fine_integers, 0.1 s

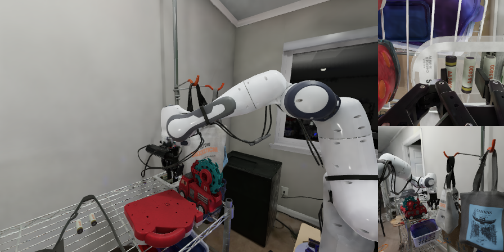R 585 219 15, -2 0 -100, 100 3 -2, 40. Camera 59 636 385, 70 -70 -17, -71 -71 0
58543,21895,1492,-21800,-22473,176,4013

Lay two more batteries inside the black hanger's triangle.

58185,21820,1106,-21839,-22545,11,3972
